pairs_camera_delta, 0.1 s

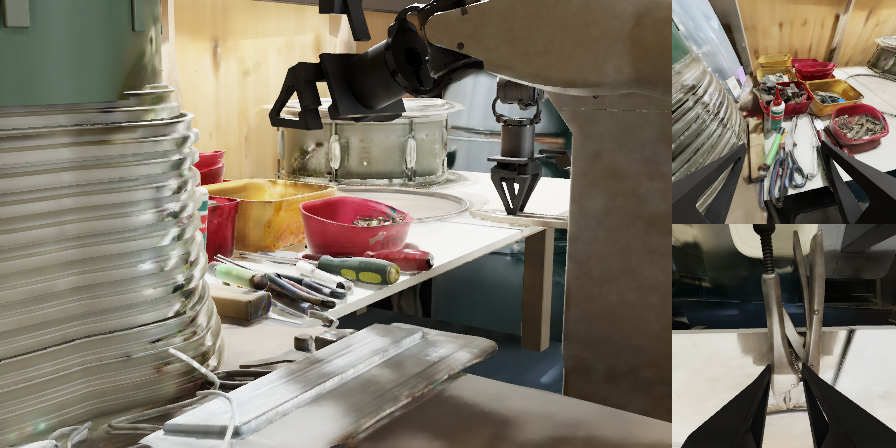R 312 -28 1526, 0 98 18, -55 15 -82, 36. L -30 -120 954, -67 25 69, 69 -13 72, 89. Camera 275, 0 -98 -18

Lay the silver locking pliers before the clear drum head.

R: position x=+1 y=+0 z=+1 rotation rx=+0.6 ry=+0.1 rz=-0.1 grip=+9 | L: position x=+0 y=+0 z=+0
